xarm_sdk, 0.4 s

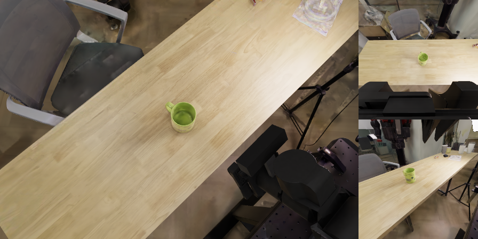R 375 -19 297, 72 -4 -69, -6 -100 -1, 54. Camera 439 120 855, 20 -21 -96, -72 -69 0
arm.set_servo_cartesian([374.6, -18.6, 296.7, -179.3, -46.2, -3.9])
arm.set_gripper_position(626)

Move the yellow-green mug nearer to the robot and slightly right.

arm.set_servo_cartesian([452.4, -53.5, 232.4, -179.2, -39.3, -7.0])
arm.set_gripper_position(621)
